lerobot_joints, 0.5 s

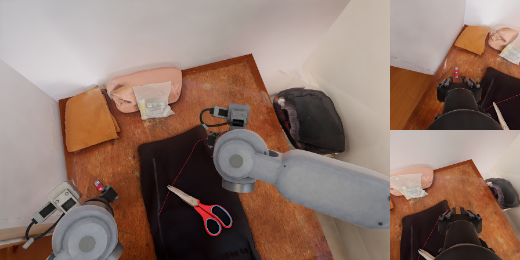R joints -17 60 -45 85 116 -11 67, 521 -135 39, 36 -11 -92, -31 -95 -1, 17. L joints 31 -48 31 -98 -112 8 -76, 450 222 43, 33 17 -93, 46 -89 0, 32. Camera 356 -8 752, 27 -8 -96, -26 -96 0
{"right_j1.pos": -16.7, "right_j2.pos": 59.8, "right_j3.pos": -45.2, "right_j4.pos": 85.2, "right_j5.pos": 115.8, "right_j6.pos": -11.0, "right_j7.pos": 66.9, "right_grip.pos": 19, "left_j1.pos": 31.5, "left_j2.pos": -47.7, "left_j3.pos": 31.4, "left_j4.pos": -97.9, "left_j5.pos": -112.1, "left_j6.pos": 8.3, "left_j7.pos": -76.3, "left_grip.pos": 35}

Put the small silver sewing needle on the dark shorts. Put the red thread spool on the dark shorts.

{"right_j1.pos": -17.5, "right_j2.pos": 64.5, "right_j3.pos": -43.2, "right_j4.pos": 78.7, "right_j5.pos": 116.7, "right_j6.pos": -4.2, "right_j7.pos": 69.7, "right_grip.pos": 20, "left_j1.pos": 31.3, "left_j2.pos": -47.9, "left_j3.pos": 31.9, "left_j4.pos": -95.3, "left_j5.pos": -111.5, "left_j6.pos": 9.4, "left_j7.pos": -73.7, "left_grip.pos": 37}
